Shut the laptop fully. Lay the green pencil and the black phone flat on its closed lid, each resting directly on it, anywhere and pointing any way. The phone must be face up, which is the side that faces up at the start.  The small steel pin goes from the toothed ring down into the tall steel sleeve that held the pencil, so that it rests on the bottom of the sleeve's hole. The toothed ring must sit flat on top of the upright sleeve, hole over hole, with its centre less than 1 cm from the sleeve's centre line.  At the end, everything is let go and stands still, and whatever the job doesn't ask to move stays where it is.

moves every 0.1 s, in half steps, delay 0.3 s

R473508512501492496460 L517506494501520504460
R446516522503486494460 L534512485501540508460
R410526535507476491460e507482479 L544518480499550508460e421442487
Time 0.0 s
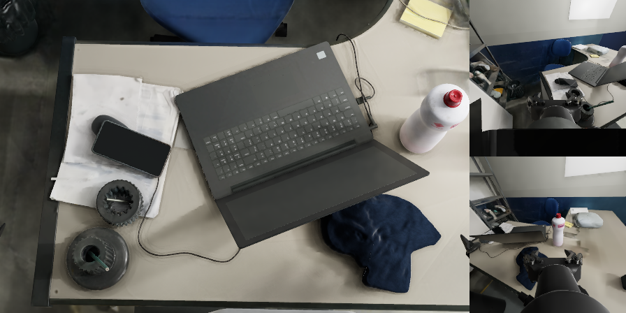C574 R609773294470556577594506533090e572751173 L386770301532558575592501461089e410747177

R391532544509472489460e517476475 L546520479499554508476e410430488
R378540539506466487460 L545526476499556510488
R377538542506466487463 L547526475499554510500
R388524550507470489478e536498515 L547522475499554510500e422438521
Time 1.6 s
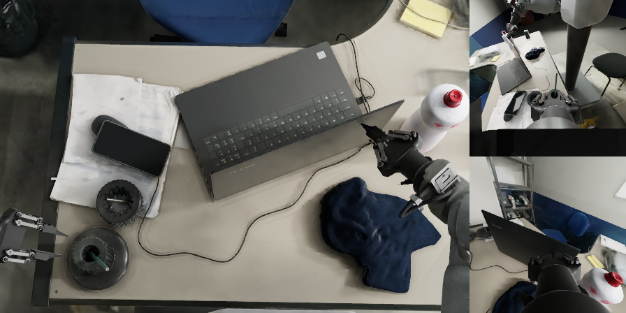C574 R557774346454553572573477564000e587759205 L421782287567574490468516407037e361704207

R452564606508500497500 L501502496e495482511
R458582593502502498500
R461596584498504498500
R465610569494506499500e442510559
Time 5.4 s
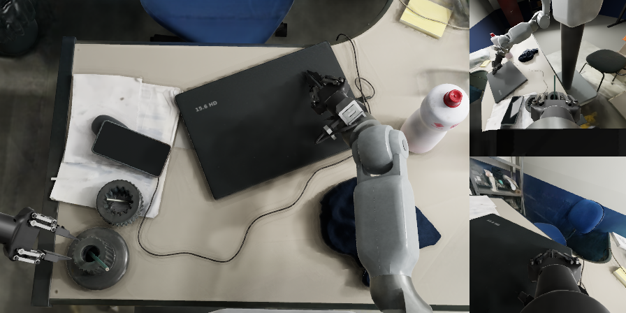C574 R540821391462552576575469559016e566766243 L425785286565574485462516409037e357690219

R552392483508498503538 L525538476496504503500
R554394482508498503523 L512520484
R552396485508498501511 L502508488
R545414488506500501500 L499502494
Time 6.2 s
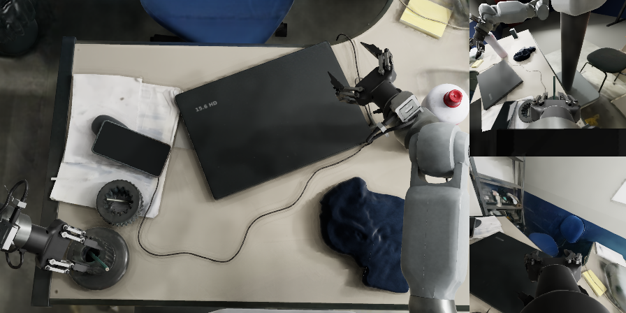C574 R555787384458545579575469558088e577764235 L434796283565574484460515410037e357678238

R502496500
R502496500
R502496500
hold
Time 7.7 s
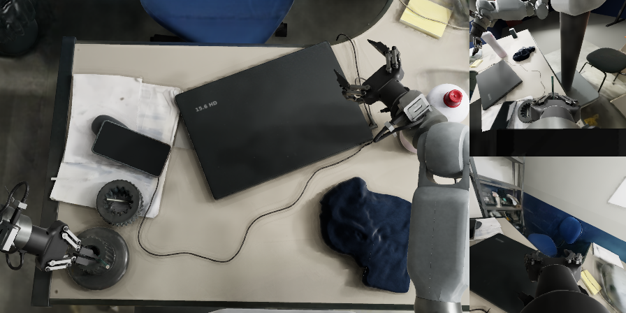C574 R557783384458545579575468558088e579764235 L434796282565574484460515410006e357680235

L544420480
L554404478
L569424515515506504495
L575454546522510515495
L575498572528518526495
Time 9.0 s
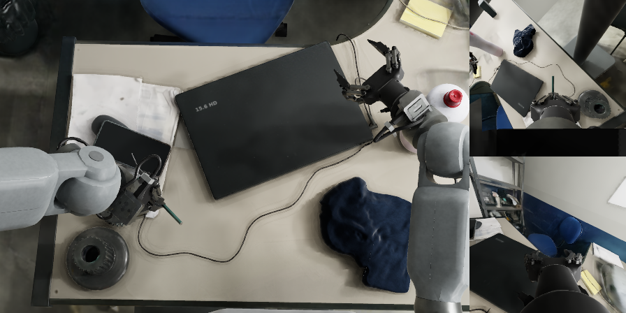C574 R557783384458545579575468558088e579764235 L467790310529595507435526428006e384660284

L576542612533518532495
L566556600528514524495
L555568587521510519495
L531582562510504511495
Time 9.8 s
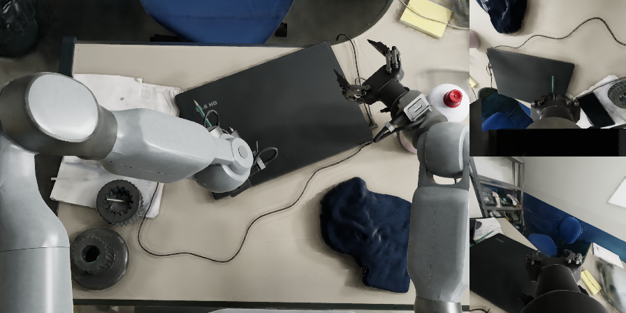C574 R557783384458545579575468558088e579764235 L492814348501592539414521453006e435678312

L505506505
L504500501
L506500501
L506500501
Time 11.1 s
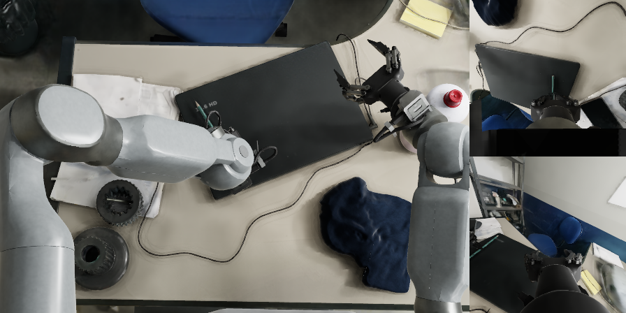C574 R557783384458545579575468558088e579764235 L492821349501592538415521452007e435686312

hold
hold
hold
L500476500
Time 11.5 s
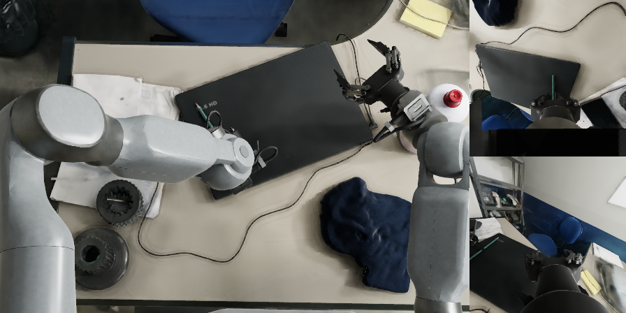C574 R557783384458545579575468558088e579764235 L492821349501592538415521452015e435686312

L500452500
L498422500500498500500
L494410497500496500500e453452493
L460426477493480493500e415470484
L431448457486464486500
L405478445480456485500
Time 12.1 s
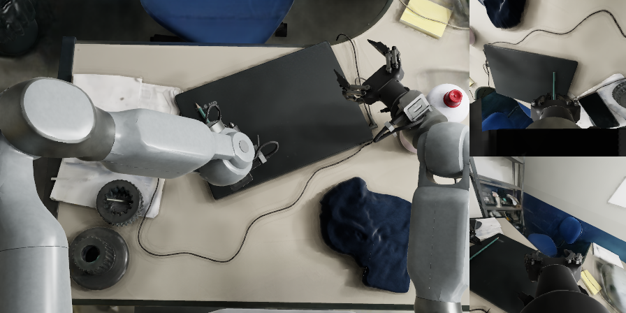C574 R557783384458545579575468558088e579764235 L491810348500593538415520451015e431680311

L403494441479454483500
L395504440477452483500
L396508438477452481500
L399506441479450481500
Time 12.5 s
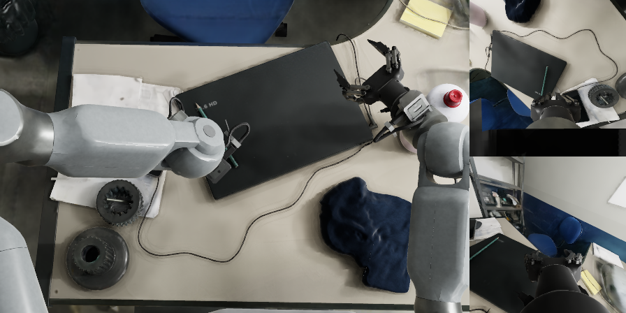C574 R557783384458545579575468558088e579764235 L476802341500596528433521429015e411676305

L399506439477450483500
L401506441477452483500e409500414
L399506443479452483500e418496408
L411504454484460486500
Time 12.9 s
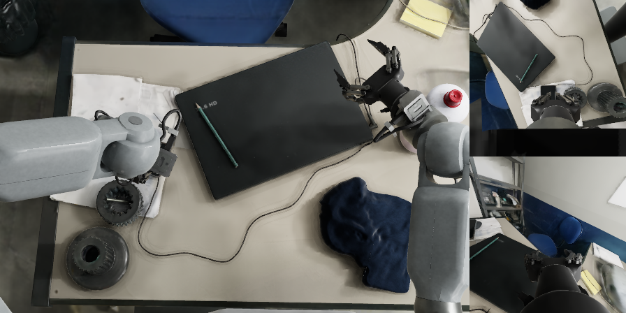C574 R557783384458545579575468558088e579764235 L454803330505599514465515408015e387679291

L426504462486466490500
L463502479491482495500
L487500494498494498500
hold
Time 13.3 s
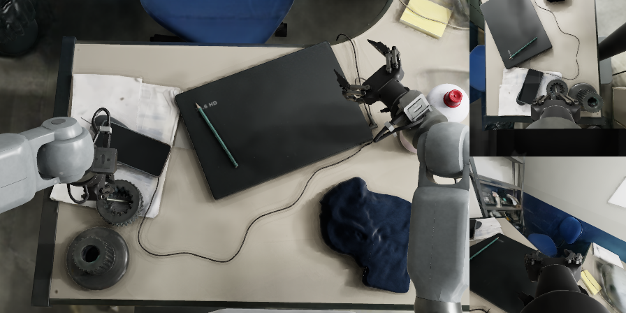C574 R557783384458545579575468558088e579764235 L436804319514599503496504400015e371679275

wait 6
L504524499
L508548497500504500500
L507562491
L505562493
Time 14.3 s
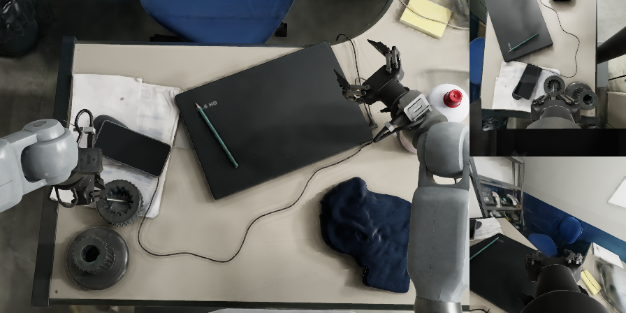C574 R557783384458545579575468558088e579764235 L433805318515599502501502400015e369680271

L503550495e525512533
L502538498e523502531
L496532501
L498530500
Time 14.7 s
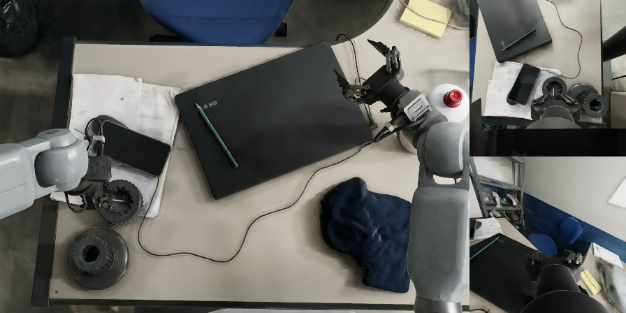C574 R557783384458545579575468558088e579764235 L435816317516599502499502400015e372684276

L499520496
L500510498e507498509
L498504500e505494507
L496502501
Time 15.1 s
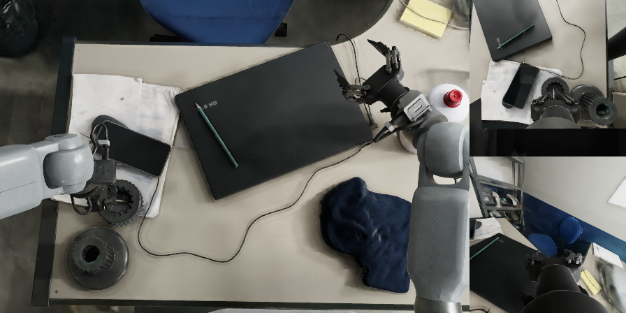C574 R557783384458545579575468558088e579764235 L435821317515599502499502400015e375685280

hold
hold
hold
hold
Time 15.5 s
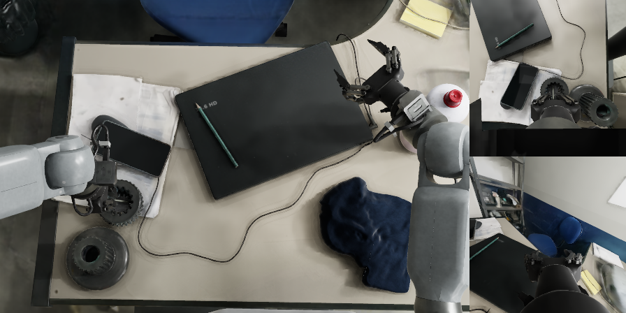C574 R557783384458545579575468558088e579764235 L436822317515599501499501400015e376685281

hold
L500500498498502500485
L500500498498502500485
L500500502500500500492
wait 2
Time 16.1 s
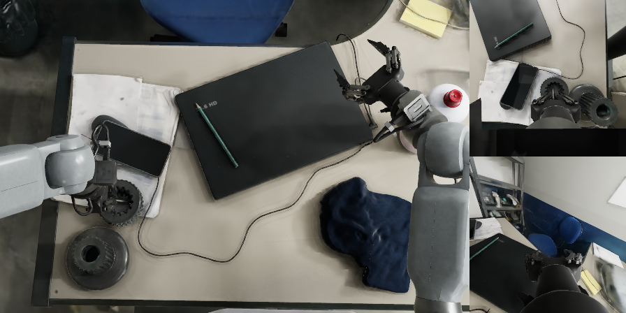C574 R557783384458545579575468558088e579764235 L435822317515599501499501400006e376685281

hold
L500474500
L498448500
L500418502
L502404500
L501404490505516503497
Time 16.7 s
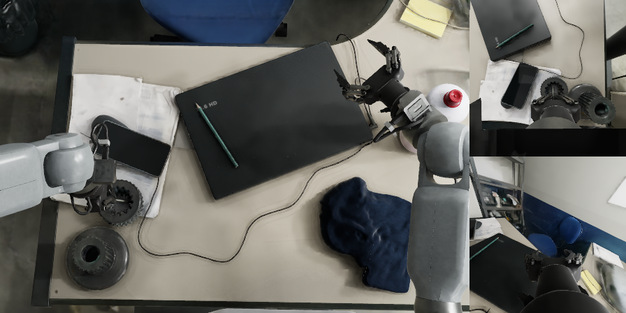C574 R557783384458545579575468558088e579764235 L435818317515599500499501400004e375682279

L497412478507530509497e493430477
L495442462510542515497e503434490
L490466457513550518497
L490488445511552519497
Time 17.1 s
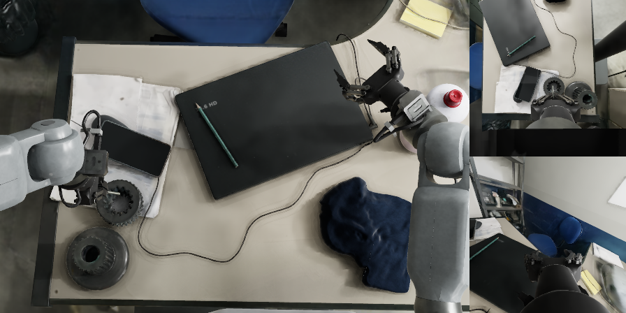C574 R557783384458545579575468558088e579764235 L434801316513599501492502400004e372674274

L491496447513554518497
L493500449513554518497
L491500447511552519497
L489500449511552519497
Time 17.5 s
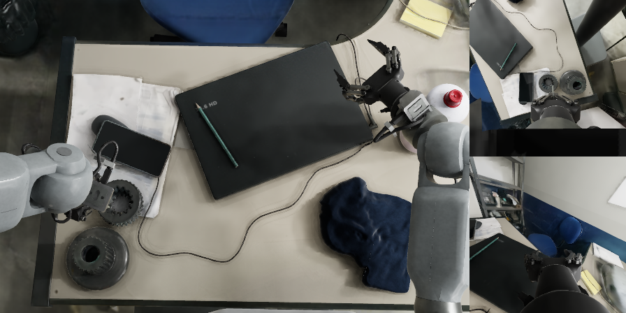C574 R557783384458545579575468558088e579764235 L431795309501600509458509410004e373663273

L489500447511552519497
L489500447511552521497
L488502445511552521497
L489504449508548517497e506522515
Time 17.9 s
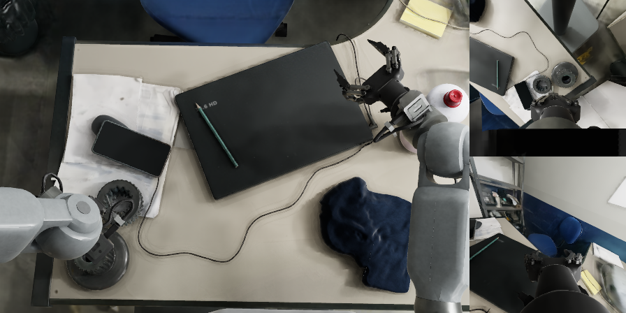C574 R557783384458545579575468558088e579764235 L429795301493598520426509433004e378658278

L489504447506544515497e461550479
L493504465503520508497
L499504478
L501500496
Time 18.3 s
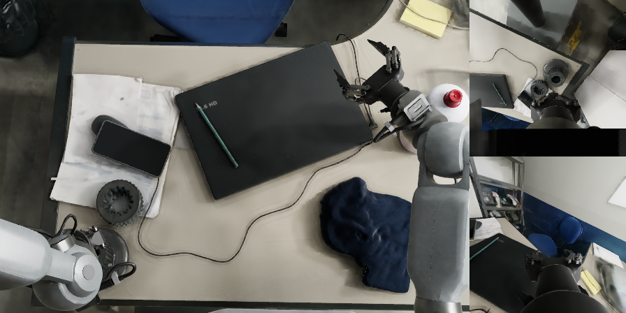C574 R557783384458545579575468558088e579764235 L426795294489593534406502465004e384657284

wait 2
L502516498
L503532495
L501538492
L503534490
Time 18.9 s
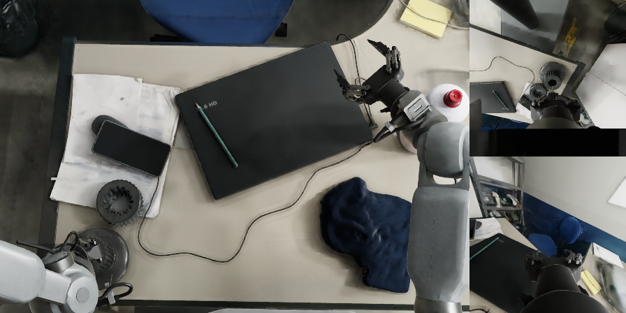C574 R557783384458545579575468558088e579764235 L426796290489593535405500470004e380662282

L503532490
L503532494
L500532498
L498532500e481544478
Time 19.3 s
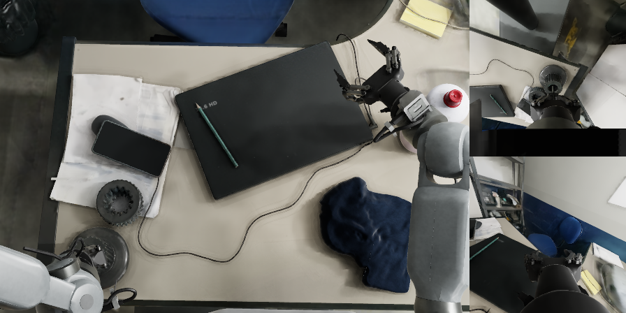C574 R557783384458545579575468558088e579764235 L427802288489593535405500470004e377671281

L498518500e481530478
L498508498
hold
hold
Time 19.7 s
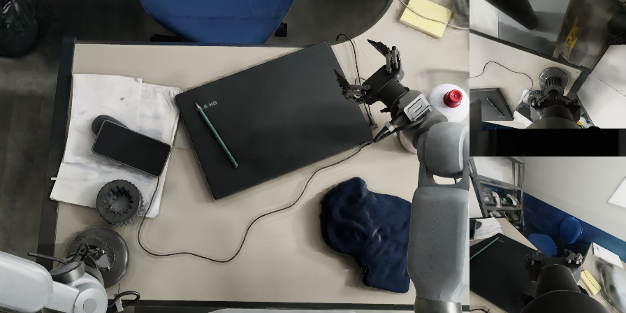C574 R557783384458545579575468558088e579764235 L427809287489593534405500470004e375679279

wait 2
L500500502500502500514
L500500502500500500509
L500500500500500500506
hold
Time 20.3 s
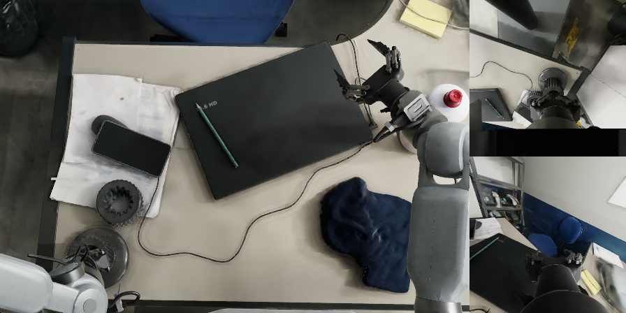C574 R557783384458545579575468558088e579764235 L427809287489593534405500470005e374680278

hold
hold
L500478500
L500454500
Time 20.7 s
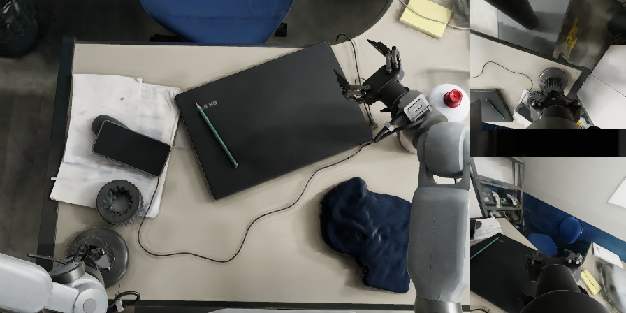C574 R557783384458545579575468558088e579764235 L427809287489593535405500470013e374680278

L511440519495492497500e458474433
L519440536489484493500e455484427
L542458583486470486500
L556480611479460481500
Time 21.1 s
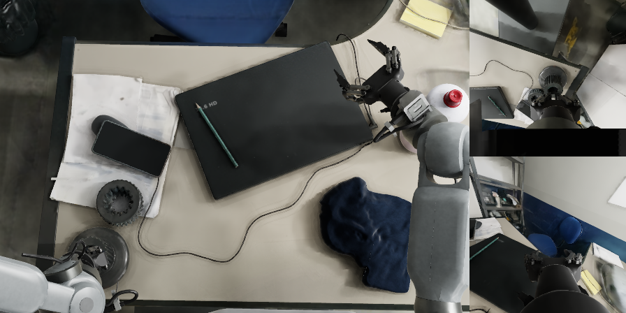C574 R557783384458545579575468558088e579764235 L427803287489594533405499469013e372677275

L557490635479456481500
L551494634477456483500
L545512617480460485500
L537528604484464486500
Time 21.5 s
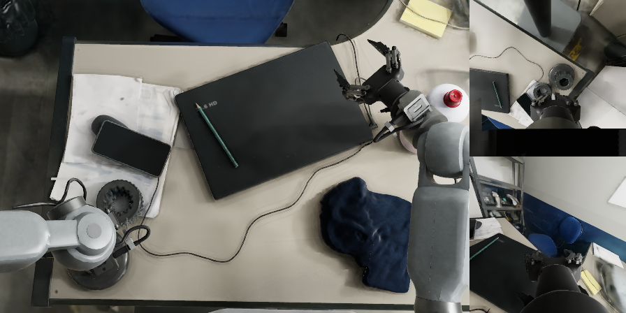C574 R557783384458545579575468558088e579764235 L435797301493599515415502448013e370675273

L518548558491480493500
L502556526498492498500
L498538498
L498514498
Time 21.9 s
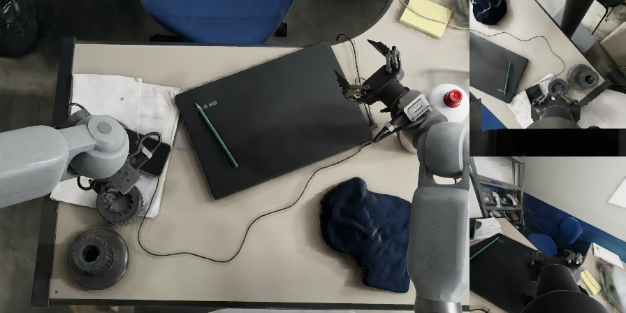C574 R557783384458545579575468558088e579764235 L444800321501600500431501428013e379679284

hold
hold
hold
hold
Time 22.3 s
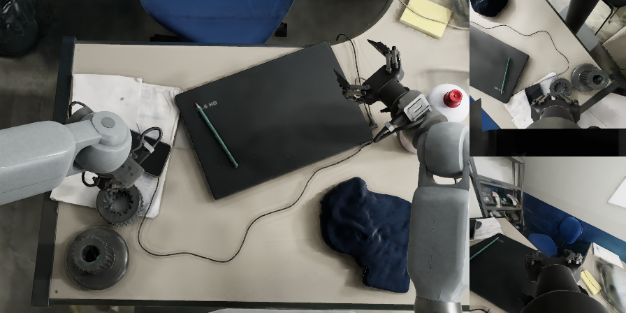C574 R557783384458545579575468558088e579764235 L443807322502600499433500426013e381682286

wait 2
L502516500500502500529
L502534500500502500529
L500546498500500502521
L495550497500500502506
L495548497
L493546495
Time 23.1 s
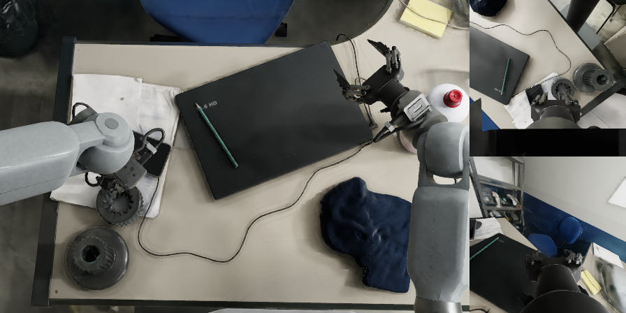C574 R557783384458545579575468558088e579764235 L445811323502600500432501427041e383685288

L495544497e521510517
L495544497e525506521
L494526497
L494508499
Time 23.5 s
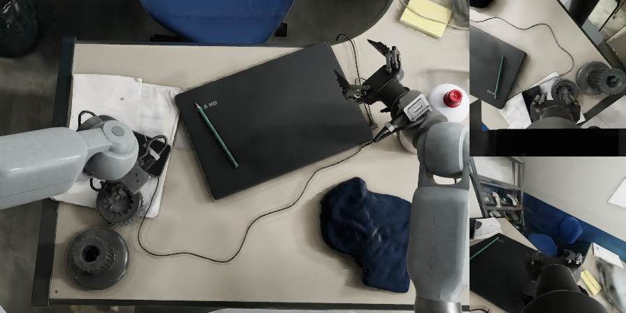C574 R557783384458545579575468558088e579764235 L445820323502600500432502427041e385688290

L497502496
L497502496
L497502496
hold
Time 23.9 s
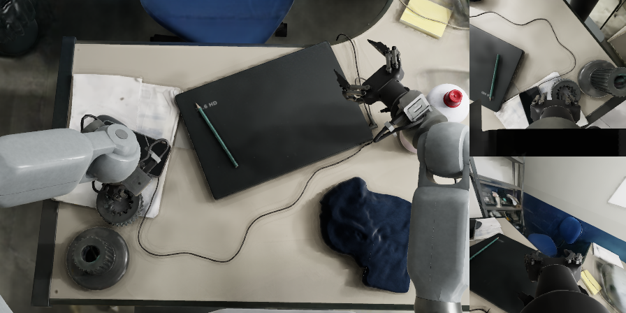C574 R557783384458545579575468558088e579764235 L444823323501600500432501427041e388689292

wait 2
L500500498500498500460
L500500500500498500460
L500500500500500500470
L502500502500500500478
L500500502500500500478
L500500502500500500478
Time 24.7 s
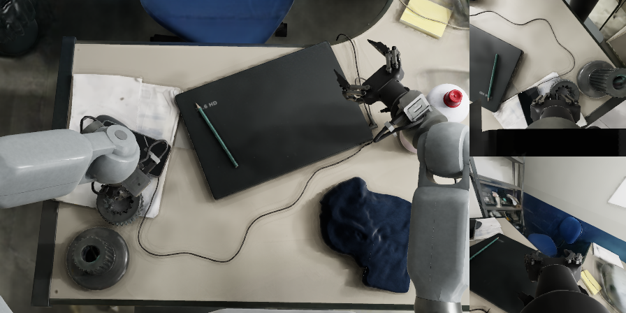C574 R557783384458545579575468558088e579764235 L444824322501600499432500426023e387688292

L500472502
L500444502
L503412504
L507398509
L504396497
L501400490
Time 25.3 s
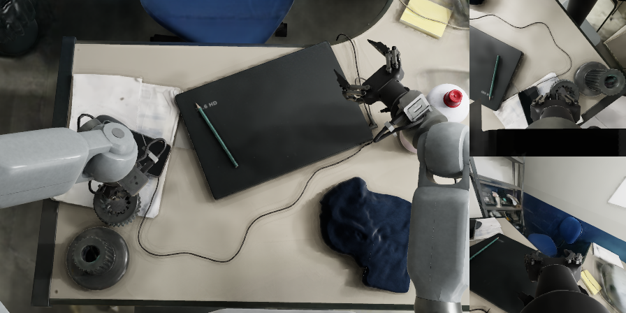C574 R557783384458545579575468558088e579764235 L443818321501600498432499426023e385685290

L490430455
L482456430
L473482407
L470494403
